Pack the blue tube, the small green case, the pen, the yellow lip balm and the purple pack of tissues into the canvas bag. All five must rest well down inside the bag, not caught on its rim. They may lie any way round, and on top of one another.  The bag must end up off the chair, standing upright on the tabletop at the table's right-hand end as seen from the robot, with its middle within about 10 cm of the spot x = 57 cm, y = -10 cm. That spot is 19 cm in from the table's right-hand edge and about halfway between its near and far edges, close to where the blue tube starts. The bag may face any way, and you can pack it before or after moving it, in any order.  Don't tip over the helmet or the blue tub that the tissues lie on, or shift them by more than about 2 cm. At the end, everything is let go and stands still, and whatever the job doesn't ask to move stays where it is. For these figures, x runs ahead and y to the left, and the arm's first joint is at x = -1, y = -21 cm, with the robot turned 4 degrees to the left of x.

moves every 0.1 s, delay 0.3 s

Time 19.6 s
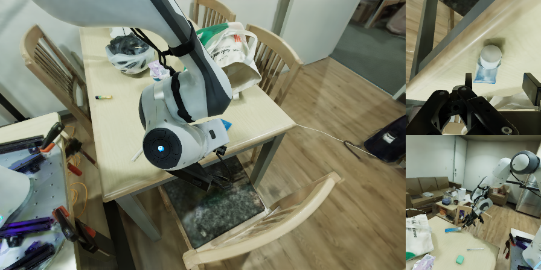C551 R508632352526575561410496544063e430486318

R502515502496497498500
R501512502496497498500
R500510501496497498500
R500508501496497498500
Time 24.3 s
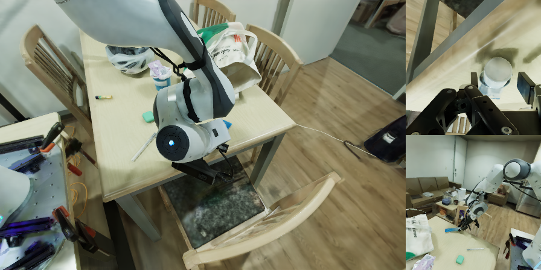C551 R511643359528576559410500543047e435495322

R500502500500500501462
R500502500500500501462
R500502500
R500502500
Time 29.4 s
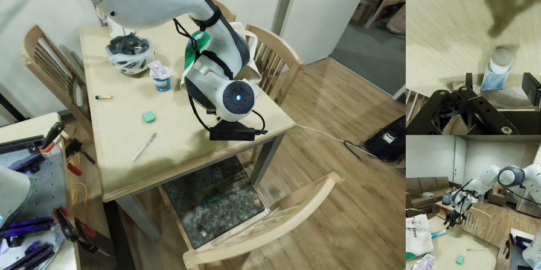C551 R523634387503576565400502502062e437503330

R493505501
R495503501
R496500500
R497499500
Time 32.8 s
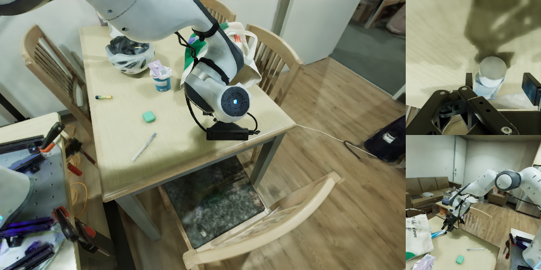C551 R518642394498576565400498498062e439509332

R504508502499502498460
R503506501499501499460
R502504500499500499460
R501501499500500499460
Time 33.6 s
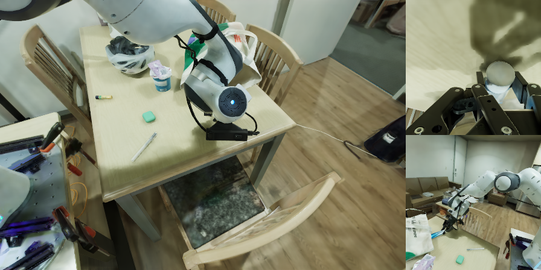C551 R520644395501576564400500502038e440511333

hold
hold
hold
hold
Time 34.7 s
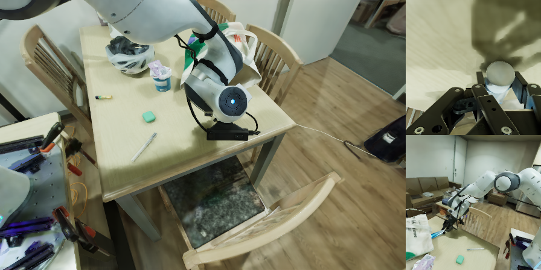C551 R520644395501577564400501501038e439510333

R492471542509499501490
R491481547510499501490
R494488550511499501490
R497492550511499501490
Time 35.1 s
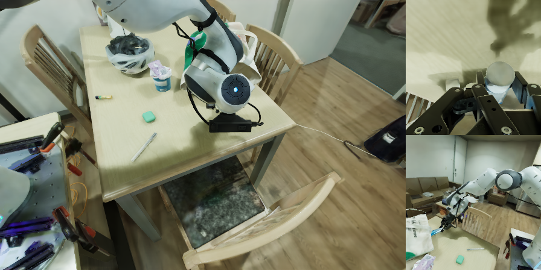C551 R522637400501576565400502499038e438508334

R500496552511499500490
R501498554512499500490
R502498551512499500490
R501499552514500500490
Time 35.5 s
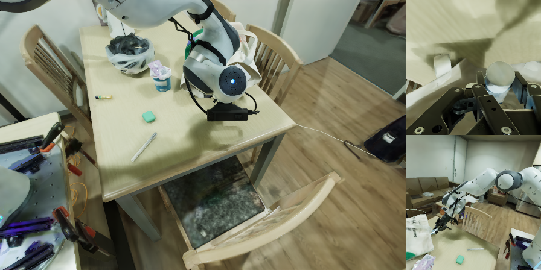C551 R519634413499571570400502497038e438510336

R502499550515500499490
R502499543514500499490
R503498538513500499490
R504497534512500499490
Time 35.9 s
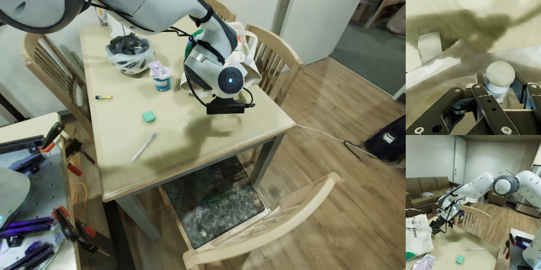C551 R518635427498565576400502496038e439517339

R504495531512501499490
R505494523510501499490
R504493520509501499490
R504492518508501499490
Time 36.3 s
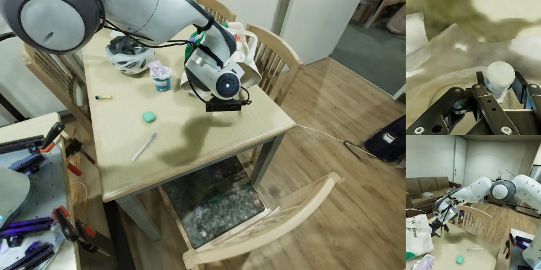C551 R517637437498558581400503495038e440524341

R504491517508501500490
R503491517508501500490
R503492516508501500490
R502493516508501500490
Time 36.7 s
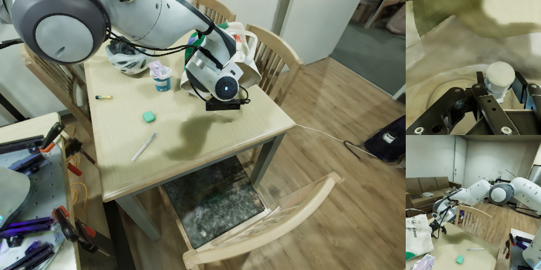C551 R518637441498555584400504495038e440529341

R502493516508501499490
R503492513507501499490
R503491510506501499490
R503491507505501500514
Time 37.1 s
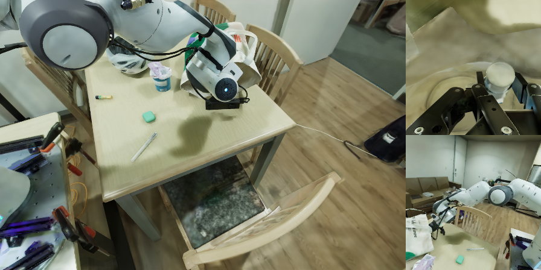C551 R517638445498552585400504496038e440531342

R503490506505501500510
R503490506505501500510
R503490505504501500505
R502493504503500500500
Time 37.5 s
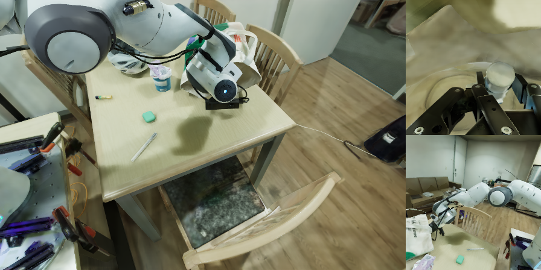C551 R518638446498551586400504496041e440533342

R501496502
R501498500
hold
hold
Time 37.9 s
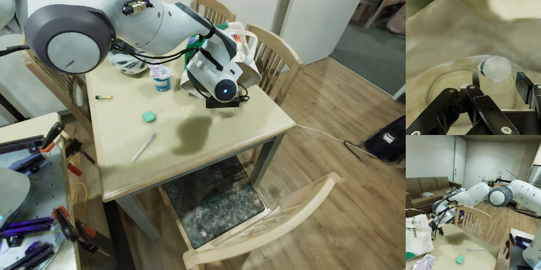C551 R518636448499548588400505496048e440533342

hold
hold
hold
hold
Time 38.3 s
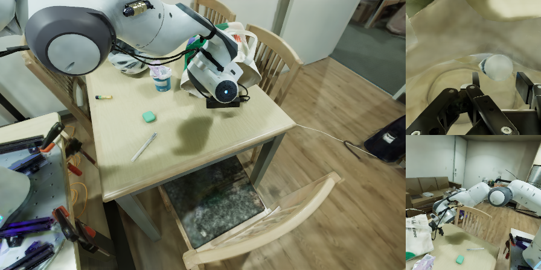C551 R518636447499547588400504496048e440533341

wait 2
R500498485497500499500
R500496470494499498500
R500495457491499498500
R499490446488499499500
R497485442485499499500
R494482441484499500500
R491480442482501502500
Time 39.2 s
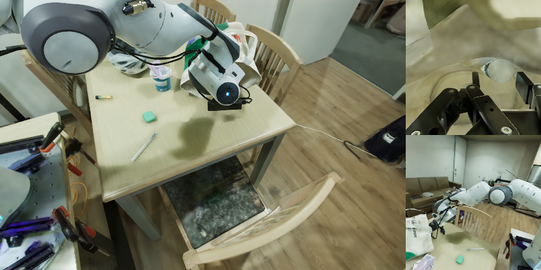C551 R520636442500549587400506496048e441531340

R490478441479503505500
R489478442478505506500
R481480444479506506500
R473483445481508505500
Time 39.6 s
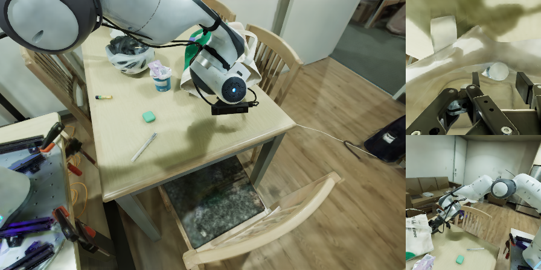C551 R523632428500559581400507495048e441520337

R467487447483508504500
R459492449484508504500
R455494450486508504500
R452495452487508503500
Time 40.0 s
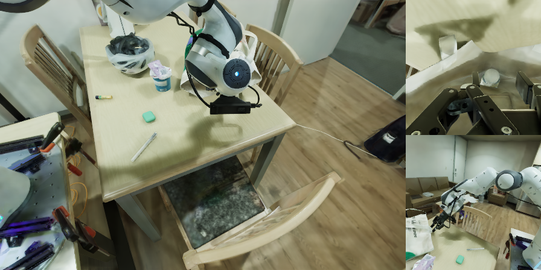C551 R521628415500570571400502498048e437508336

R452494453488509503500
R452492454489509502500
R453491456490509502500
R453490456490509502500
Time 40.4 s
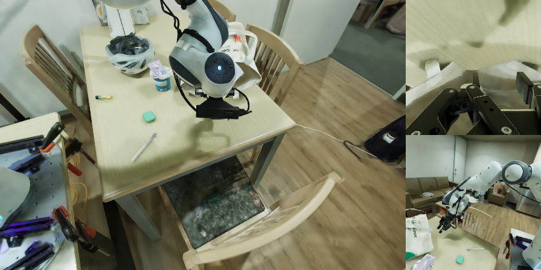C551 R511629404502578563400499504048e432498335

R453490457490509501500
R454490457490509501500
R454490458490508501500
R454490458491508501500
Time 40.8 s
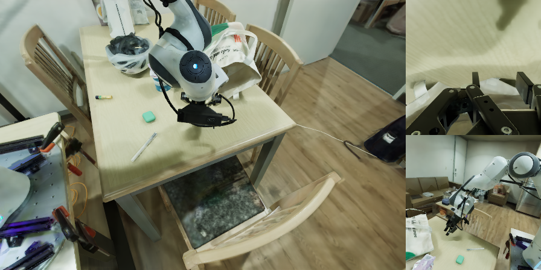C551 R499630394504583556401496512048e426490333

R455489459491508500500
R455489458491508500500
R455489458491508500500
R456489459491507500500
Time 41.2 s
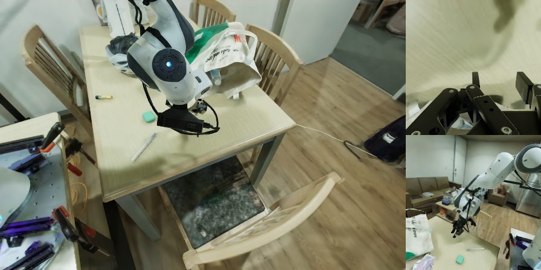C551 R488631384505587549402495519048e421483332

R457489459492507500500
R457489460492507500500
R458489460492507499500
R458489460491507499500
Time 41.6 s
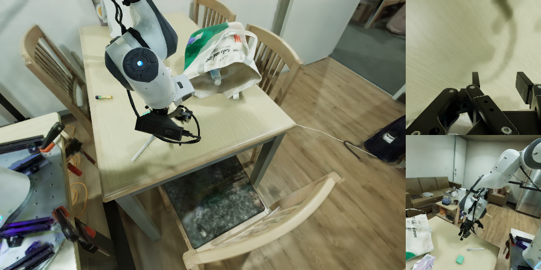C551 R476632374507591542404495527048e416478330

R458489460491507499500
R459489461491507499500
R459489461492507499496
R460489461492507500500
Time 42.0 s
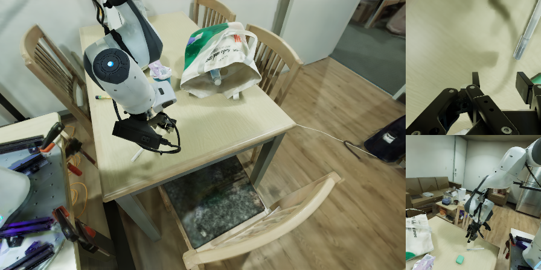C551 R464632364508594534406495534048e411475329

R461489461492506500500
R465495465492506499500
R470499470493505499500
R477503475493504499500
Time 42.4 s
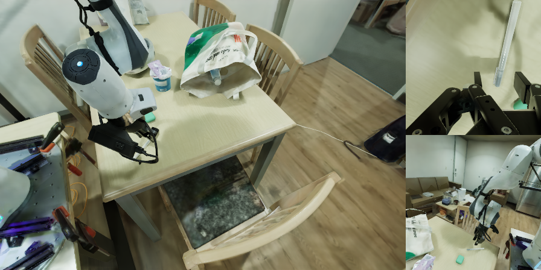C551 R453633355508596527409496541044e407472329

R487506482495503499500
R495509487496502498500
R499511490496501499500
R502511494
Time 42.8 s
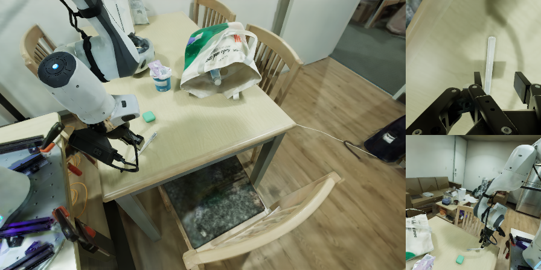C551 R443635348508597521411498545044e405472330

R503511497
R504510498
R504509498
R504509498
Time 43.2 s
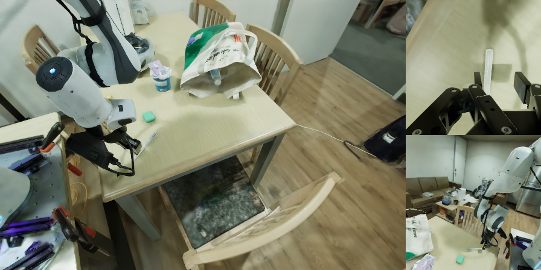C551 R442638347508598519411499546044e406474333

R504506497
R503503497
R503500497
R503498497
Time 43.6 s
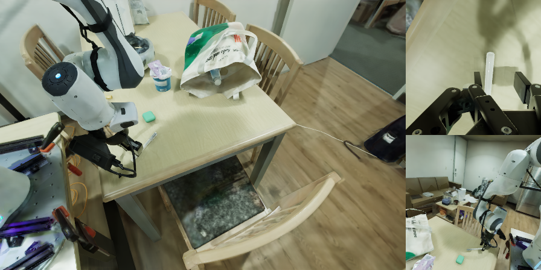C551 R442641347508598519411499546044e407476336

R503497497
R503497497
R502497497
R501498498
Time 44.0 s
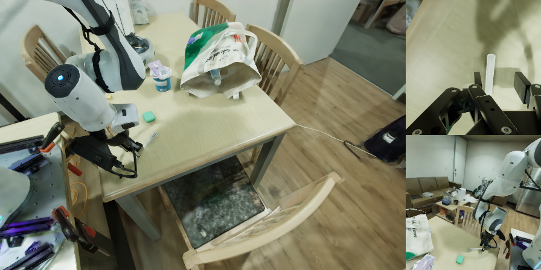C551 R442642347508598518411499546044e408477337

R501498499
R500498500
hold
hold
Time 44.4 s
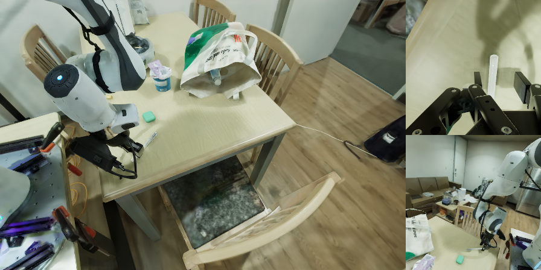C551 R442642346509598518411500546044e408476337

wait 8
R499500498
R499500498
R499500498
R499500498
hold
hold
hold
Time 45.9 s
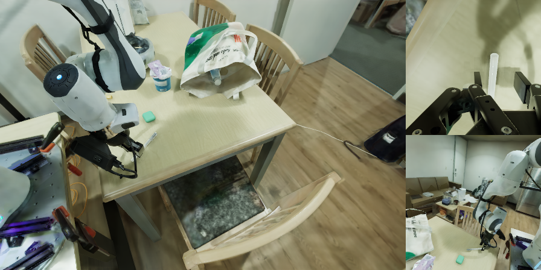C551 R443641346509598518411500546044e407476337

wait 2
R501504500
R501507500
R501510500
R501513501
R501516501501499500500e500512519
R501519502e500515522
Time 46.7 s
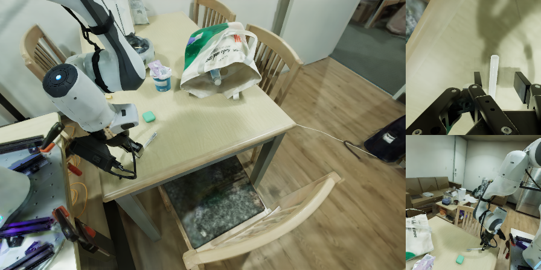C551 R443641346510598518412500547044e407476337

R500519502
R499516502
R500513503
R502511503
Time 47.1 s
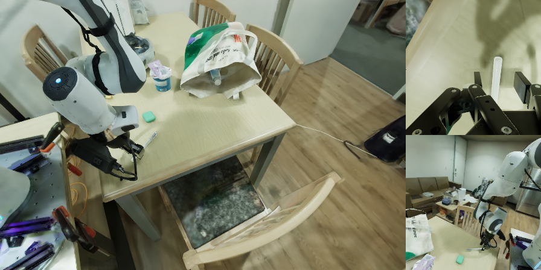C551 R443643345511598518412501547044e407477339

R503510503
R503509503501500500460
R503509502500500500460
R502507502500499500460
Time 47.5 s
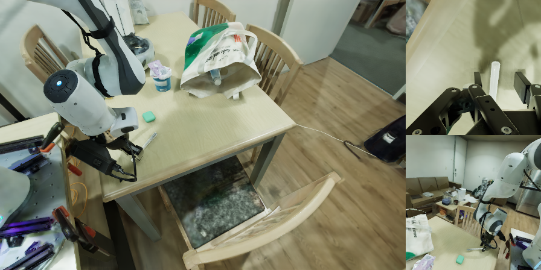C551 R442644345510598518411501546044e406478341

R501505501500499500468
R501502501500499500476
R498502500500499500485
R497501500500499501491
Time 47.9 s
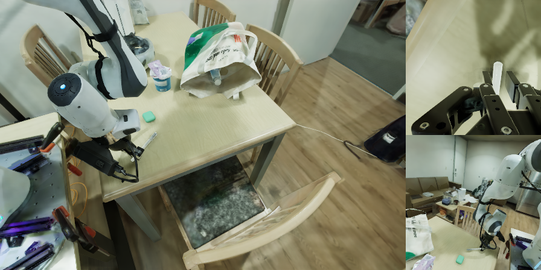C551 R443646346510598519411500546019e407480342

R497501500500500501491
R497501500500500501491
R497501500
R497501500
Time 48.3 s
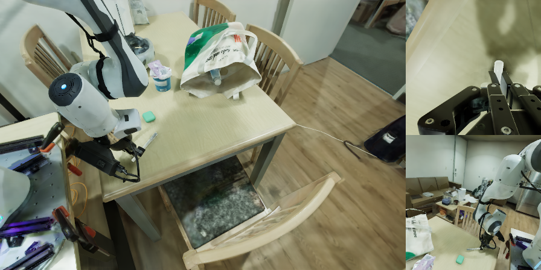C551 R444646346511598519411501546009e407480342

R497501500
R497501500
R497501500
R497501500
R497501500
R497501500
R497501500
R497501500
R497501500
R497501500
R500482502
R504463504
R517460511502498500491
R530459517504496499491
R537464518506495497491
R541472518506496497491
R542480519506496498491
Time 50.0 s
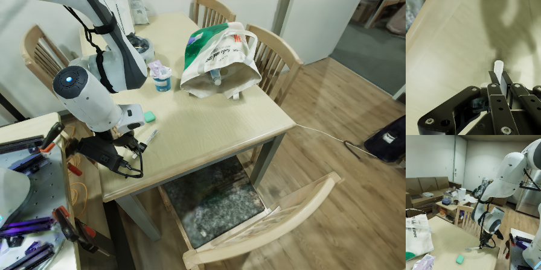C551 R446642348508598519410499543009e407478339

R542485523506495499491
R542488525506495499491
R543491526506495499491
R543494525505495499491
